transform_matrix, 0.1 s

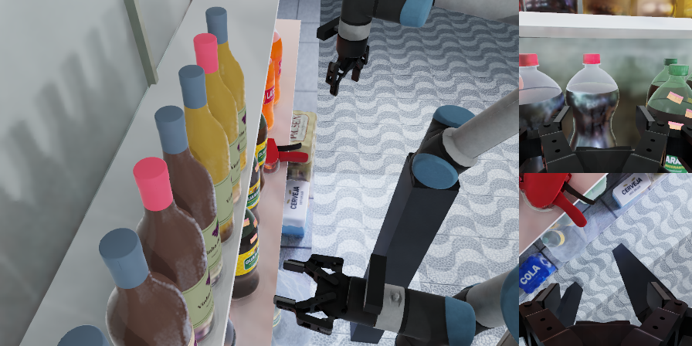R 322 -348 308, -1 -1 -100, -64 -77 2, 85. L 441 260 311, 99 -16 -3, -16 -99 -1, 62. Camera 447 626 982, 8 -68 -73, -99 -11 0
right matrix: 0.767 -0.642 -0.014 0.322 -0.642 -0.767 -0.013 -0.348 -0.002 0.019 -1.000 0.308; gripper: 0.085
left matrix: 0.033 -0.163 0.986 0.441 -0.012 -0.987 -0.162 0.260 0.999 -0.006 -0.034 0.311; gripper: 0.062

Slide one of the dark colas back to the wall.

left matrix: -0.001 -0.154 0.988 0.443 -0.002 -0.988 -0.154 0.258 1.000 -0.002 0.000 0.309
